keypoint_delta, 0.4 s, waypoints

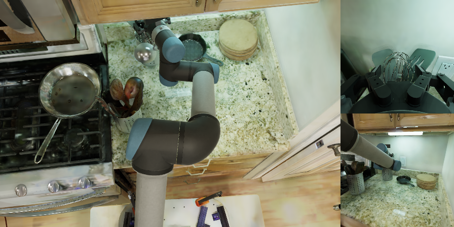R -96 970 823, -39 38 84, 91 0 42, 78. Camera 1227, 0 93 38, 100 0 0

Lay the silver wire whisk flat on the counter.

R500501501535500516463500482
